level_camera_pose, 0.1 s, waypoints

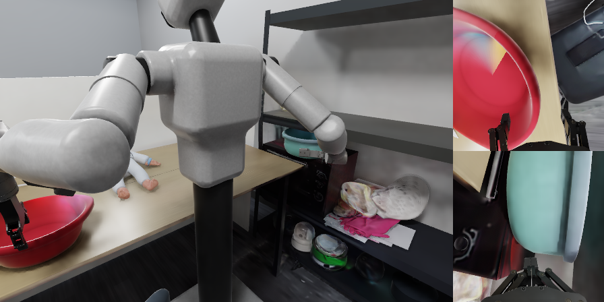R 507 442 1194, 17 30 94, 5 -96 29, 0. L -501 391 496, -16 95 27, 49 31 -81, 72. Camera 535, 0 33 94, 100 0 0
R627610549517530594505404529000 L375598374484595527549531419072

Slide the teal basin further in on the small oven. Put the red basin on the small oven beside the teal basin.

R626612558517529594505404529000 L373607376
